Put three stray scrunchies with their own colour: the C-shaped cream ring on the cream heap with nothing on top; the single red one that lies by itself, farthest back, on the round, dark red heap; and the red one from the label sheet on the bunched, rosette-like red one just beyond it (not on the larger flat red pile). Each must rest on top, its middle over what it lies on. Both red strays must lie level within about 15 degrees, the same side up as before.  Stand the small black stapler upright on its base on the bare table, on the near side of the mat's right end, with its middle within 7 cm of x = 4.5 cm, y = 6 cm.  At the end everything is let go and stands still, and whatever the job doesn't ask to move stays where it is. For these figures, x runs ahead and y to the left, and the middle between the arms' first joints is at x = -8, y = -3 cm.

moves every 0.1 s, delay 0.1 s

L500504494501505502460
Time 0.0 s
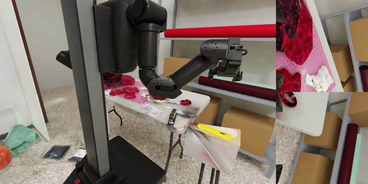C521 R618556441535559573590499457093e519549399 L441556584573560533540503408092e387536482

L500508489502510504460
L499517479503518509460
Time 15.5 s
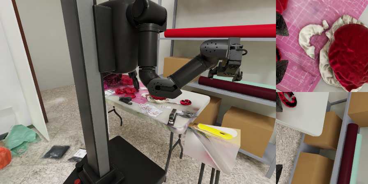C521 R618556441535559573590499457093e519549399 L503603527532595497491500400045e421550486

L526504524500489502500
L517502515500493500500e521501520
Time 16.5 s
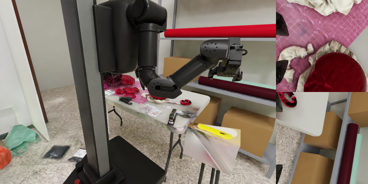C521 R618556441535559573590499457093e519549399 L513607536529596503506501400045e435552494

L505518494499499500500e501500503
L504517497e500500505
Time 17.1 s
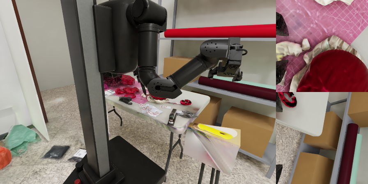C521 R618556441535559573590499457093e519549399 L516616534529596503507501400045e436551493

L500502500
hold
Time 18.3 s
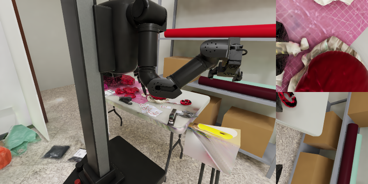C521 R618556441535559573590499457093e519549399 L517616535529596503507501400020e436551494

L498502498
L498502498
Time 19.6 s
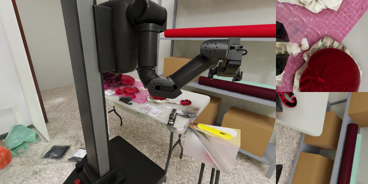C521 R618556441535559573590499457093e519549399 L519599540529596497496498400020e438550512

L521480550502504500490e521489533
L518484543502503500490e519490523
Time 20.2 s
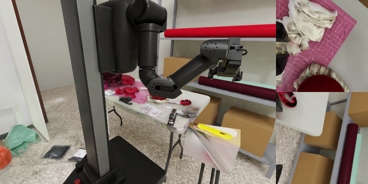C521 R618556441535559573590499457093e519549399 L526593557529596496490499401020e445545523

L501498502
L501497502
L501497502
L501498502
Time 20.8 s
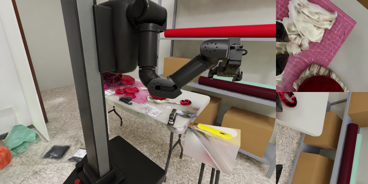C521 R618556441535559573590499457093e519549399 L526593557529596497490500400020e445545524

hold
L507501508501503500490
L514502516501505500490
L524504528500509500490
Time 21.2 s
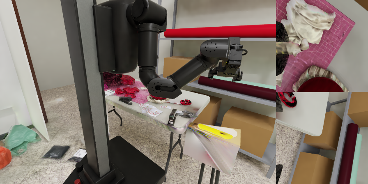C521 R618556441535559573590499457093e519549399 L529593560529596497486501401020e447544525

L531506537499512500490e523478531
L528511537500511500490e520477532
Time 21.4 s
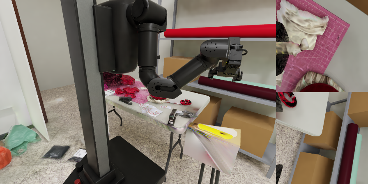C521 R618556441535559573590499457093e519549399 L536595566529595492477499403020e451541530

L521515534502510501490
L510522515500508501490
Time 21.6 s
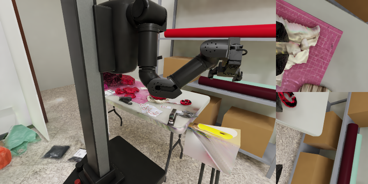C521 R618556441535559573590499457093e519549399 L540598573528596492469501405020e455537534

L502524504500506501490
L499521498499503501490
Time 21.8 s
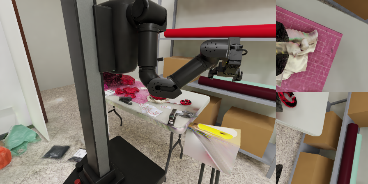C521 R618556441535559573590499457093e519549399 L541601575528596491466501406020e456536535

L499517497e498498505
L500508498e497498506
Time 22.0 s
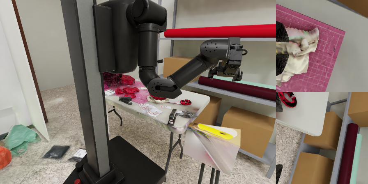C521 R618556441535559573590499457093e519549399 L541605574527596490464500407020e456536535

L497503502
hold
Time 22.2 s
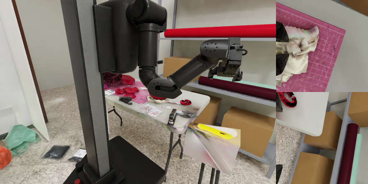C521 R618556441535559573590499457093e519549399 L541606574527596489464500407020e456535536

hold
hold
R496505506499501501500 L499501499500500500540
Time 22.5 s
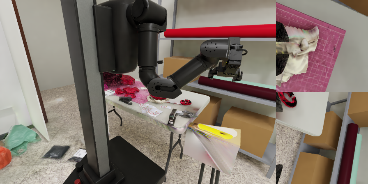C521 R618556441535559573590499457093e519549399 L541606574527596489464500407020e456535536

R492510512498501501500 L500500500500500500540
R482519526495501503500e485500492 L500500499500500500540
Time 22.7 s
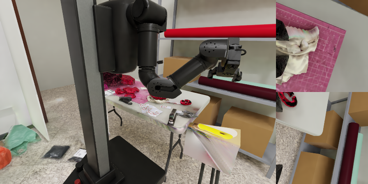C521 R617557443535560572590499456093e518549399 L541606574527596490464500407044e456535536

R476526534493502504500e484499489 L500499499500500500540
R469532543492501505500 L500489499500500500536
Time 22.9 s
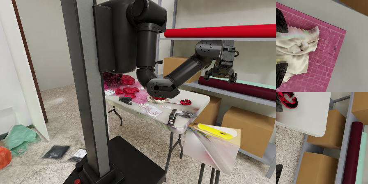C521 R613562449536564568589499454093e515549398 L541606574527596490464500407066e455535536

R467534546492502505500 L499479500500500500526e494494512
R465534550492501506500e496501502 L495470503501501500513e488492517
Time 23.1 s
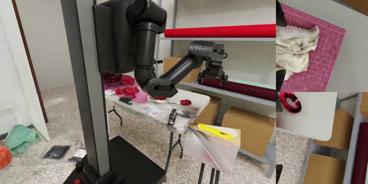C521 R608569457536570562587499451093e512549399 L540602574527596489465499406088e454535538

R465534551492501506500e503501503 L489466506
R466534549491501505500 L477468507
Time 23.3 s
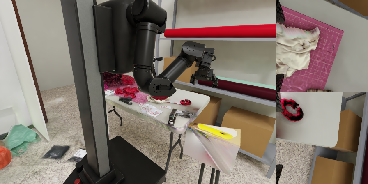C521 R601577466534575557586500449093e512550400 L538596575526596489464499407092e451533541

R466534550492501505500 L468470509
R470536547492502505500 L471479509
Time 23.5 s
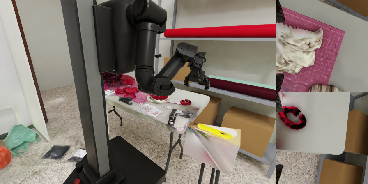C521 R595584475533579551585500447093e512550405 L532590576526596489463500407092e446533544

R474539542492503506500 L480484507
R483541532493505506500 L491492502e486492512
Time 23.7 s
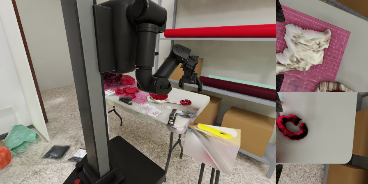C521 R590592482531584545583500444093e512551412 L528587577526596490463500407092e442532546

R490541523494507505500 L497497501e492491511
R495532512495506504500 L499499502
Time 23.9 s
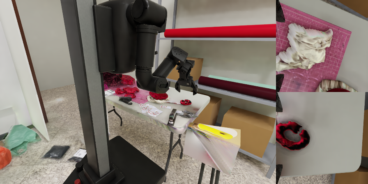C521 R588598486530586541581500441093e512551416 L527586577527596489464500407092e440531548

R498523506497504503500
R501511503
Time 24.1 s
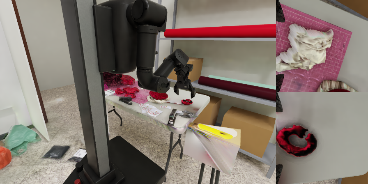C521 R587606489529588537578500438093e513551418 L527586578527596490464500407092e440530549

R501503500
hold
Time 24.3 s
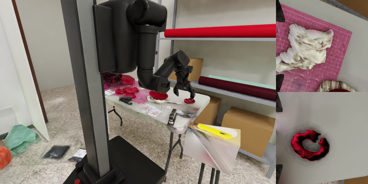C521 R587606489529589536578500437093e514551418 L527586578527596490464500407092e440530549

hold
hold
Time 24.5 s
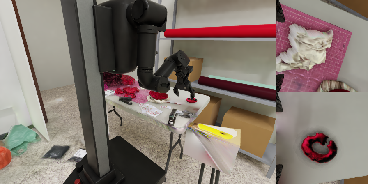C521 R587606489529589536578500437093e514551418 L527586578527596490464500407092e440530549

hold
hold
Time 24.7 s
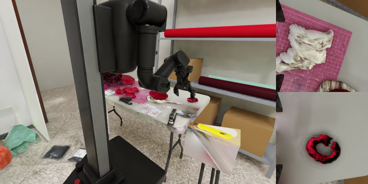C521 R588606489529588536578500437093e514551418 L527586578527596490464500407092e440530549

R508500505499502500500
R515501510499503501500
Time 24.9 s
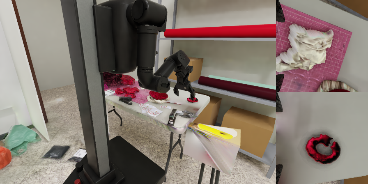C521 R588607489529589535577500436093e515551419 L527586578527596490464500407092e440530549

R526500518499505501500
R533500521498506502500
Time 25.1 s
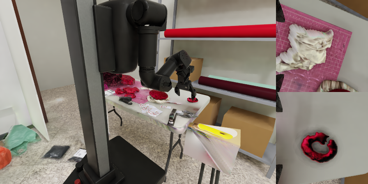C521 R591607492529589534576500435093e518550422 L527586578527596490464500407092e440530549

R536499523497506502500
R536500523496507503500
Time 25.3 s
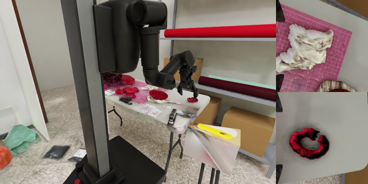C521 R600608497530590531573500431093e526548429 L527586578527596490464500407092e440530549

R526507518498505502500
R519512513499503501500
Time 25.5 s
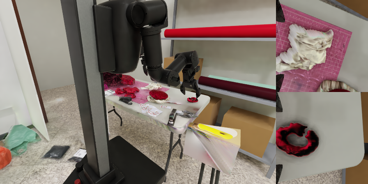C521 R606608501530591529570499428093e531545434 L527586578527596490464500407092e440530549

R510519508
R507518506
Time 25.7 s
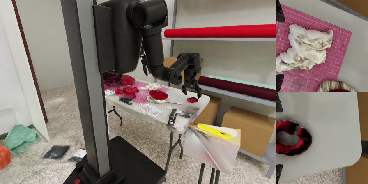C521 R608611503530591528569499428093e533544435 L527586578527596490464500407092e440530549

R505516504
R504514504
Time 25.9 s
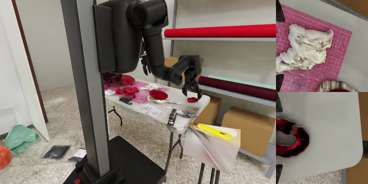C521 R609615504530591528569499428093e534543436 L527586578527596490464500407092e440530549

R502508502e508498497
R500503500e507499496
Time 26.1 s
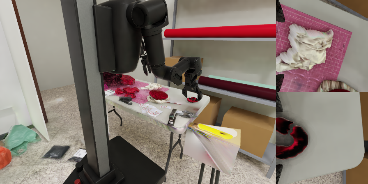C521 R609617505529591528569500428093e535543436 L527586578527596490464500407092e440530549

R503500497
hold
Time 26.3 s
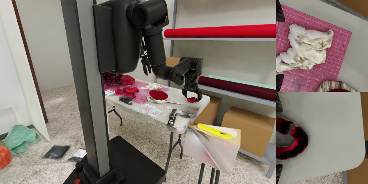C521 R609617505530591528569500428093e536543436 L527586578527596490464500407092e440530549

hold
R501500500500500500464
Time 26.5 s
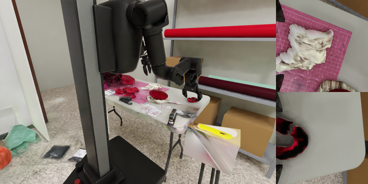C521 R609617505530591528569500428093e536543435 L527586578527596490464500407092e440530549

R501500500500500500464
R501500500500500500469
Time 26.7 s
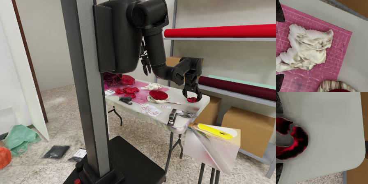C521 R610617505530591528569500428072e536543435 L527586578527596490464500407092e440530549

R500500500500500500484
R500500500500500500489
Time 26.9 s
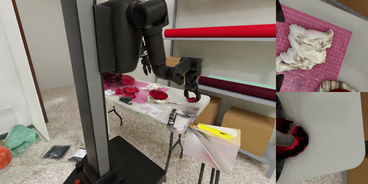C521 R610617504530591528569499428068e536543435 L527586578527596490464500407092e440530549

R500500500500500500489
R500500500500500500489
R500490500500499500490
R500481500500498500490
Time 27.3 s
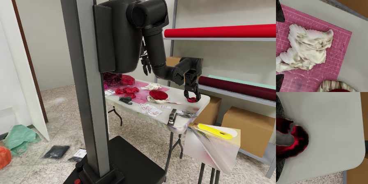C521 R609616504529592528569499428068e537543435 L527586578527596490464500407092e440530549

R499467502500489500490
R496460502500481500490
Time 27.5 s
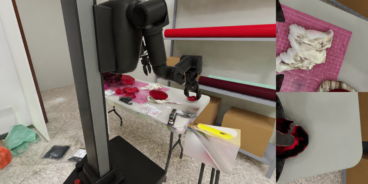C521 R608611505526592530574501432068e540542433 L527586578527596490464500407092e440530549

R489462500500475498490
R476470500499472499490
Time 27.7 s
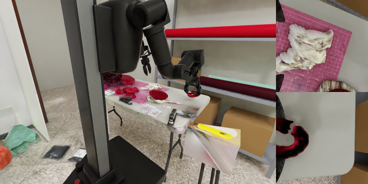C521 R606602506521591536584502446068e548539425 L527586578527596490464500407092e440530549

R465483496498470499490e539477456
R458489498499468498490
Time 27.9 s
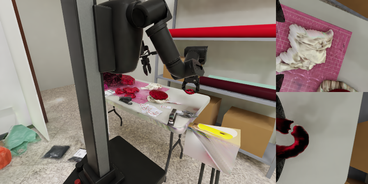C521 R599598506513591539594501465068e557535416 L527586578527596490464500407092e440530549

R449494499499467499490
R450494498499467499490
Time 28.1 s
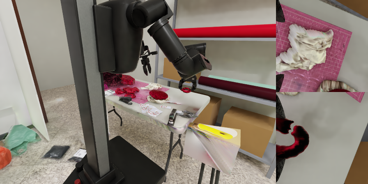C521 R588597506504591541599501488068e562530410 L527586578527596490464500407092e440530549

R453493499499469499490
R455495498499471499490
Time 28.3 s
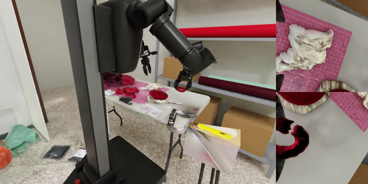C521 R578595506495591541599501510068e567525406 L527586578527596490464500407092e440530549

R466495500499477499490
R476497498499483499490
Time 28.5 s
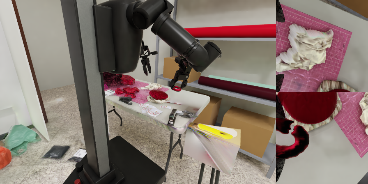C521 R571594506488591539596501528068e570521405 L527586578527596490464500407092e440530549

R489498500500492499490
R497500499
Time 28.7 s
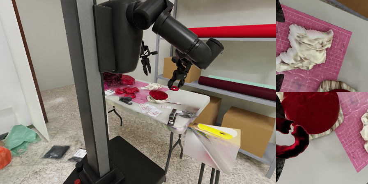C521 R567594506486591538594501534068e571519405 L527586578527596490464500407092e440530549

hold
hold
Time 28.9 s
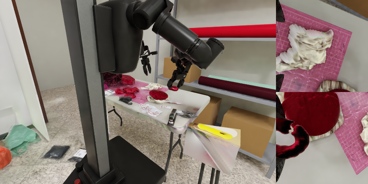C521 R568594506486591538594500534068e572519405 L527586578527596490464500407092e440530549

hold
R491500503500499499490
R481501506500498500490
R460501514500495501490
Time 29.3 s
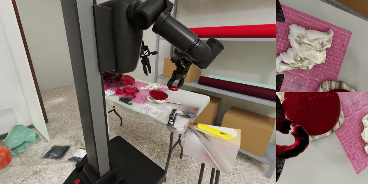C521 R565594507486592538594499535068e571520407 L527586578527596490464500407092e440530549

R449502517500495500490
R441501521501494501490
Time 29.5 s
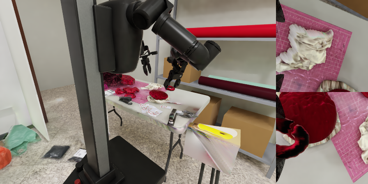C521 R556594510486592537592499538068e569523411 L527586578527596490464500407092e440530549

R443502520501494501490
R463511513500495501490
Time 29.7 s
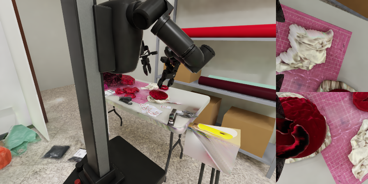C521 R547594513484592537591499541068e567526415 L527586578527596490464500407092e440530549

R480519506500496501490
R496520499
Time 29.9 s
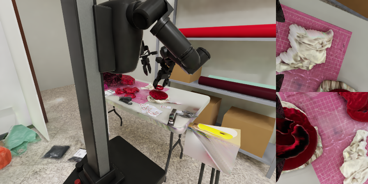C521 R541598515483591537590500544068e564528418 L527586578527596490464500407092e440530549

R497515499
R499507500
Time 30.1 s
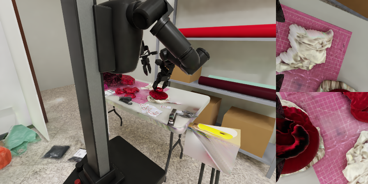C521 R540601515482592536590500545068e564529417 L527586578527596490464500407092e440530549

R499503500
hold
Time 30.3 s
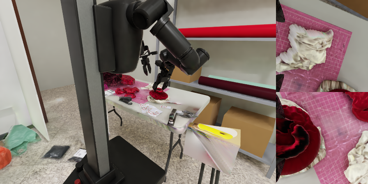C521 R540601515482592536590500544068e564529417 L527586578527596490464500407092e440530549

hold
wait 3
R499499501500500500525
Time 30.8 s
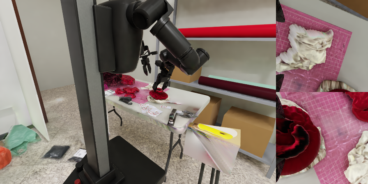C521 R540602515482592536590500545068e564529417 L527586578527596490464500407092e440530549

R499499501500500500525
R500499500500500500521
